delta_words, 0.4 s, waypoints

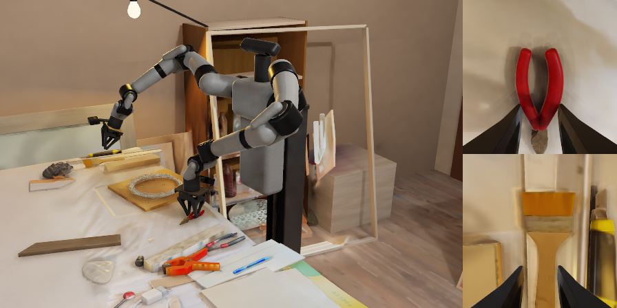R -531 722 2082, -42 90 -11, -44 -9 89, 29. L -130 789 1579, 0 100 0, 85 0 -52, 32. Base. Camera 805, 0 34 94, 100 0 0

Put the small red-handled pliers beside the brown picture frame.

R tipaway 0 close 1 L right 5 up 1 away 5 tipaway 1 close 32
